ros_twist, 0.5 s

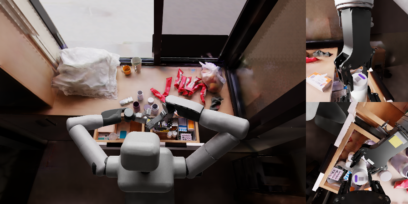R 289 -115 282, 0 0 -100, 87 50 0, 40. L 288 -110 237, -16 -95 -26, -99 17 0, 43. Camera -86 -36 1298, 46 1 -89, 2 -100 0

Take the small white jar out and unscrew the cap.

right_twist: {linear: {x: 0.001, y: 0.003, z: 0.001}, angular: {x: 0.01, y: 0.00, z: 1.67}}
right_gripper: {position: 0.000}
left_twist: {linear: {x: -0.002, y: -0.002, z: 0.000}, angular: {x: 0.00, y: 0.00, z: -0.01}}
left_gripper: {position: 0.000}
